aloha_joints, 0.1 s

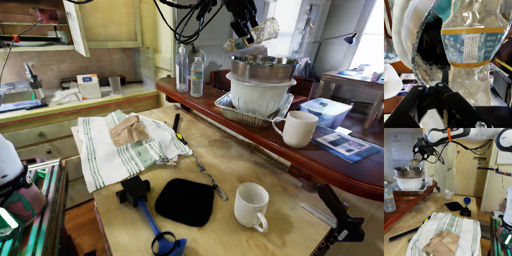R joints 6 12 -10 -88 1 143 59, 787 -38 471, 67 -5 -74, 67 47 58, 61. Camera 291 -580 483, 40 79 -47, 90 -44 3
[0.110, 0.210, -0.174, -1.533, 0.025, 2.491, 1.028, 0.70]

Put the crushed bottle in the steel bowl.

[0.093, 0.263, -0.154, -1.449, 0.081, 2.522, 0.974, 0.24]
